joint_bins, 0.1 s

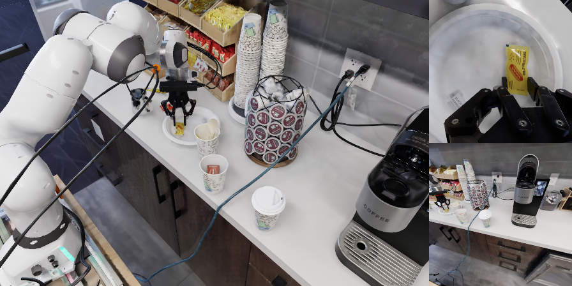R joints 6 47 21 -88 -28 110 -12, 572 198 16, -24 -31 -92, -78 63 -1, 37. Camera 13 -649 863, 48 55 -69, 75 -66 0

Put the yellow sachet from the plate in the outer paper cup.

128 127 128 127 128 128 127 59
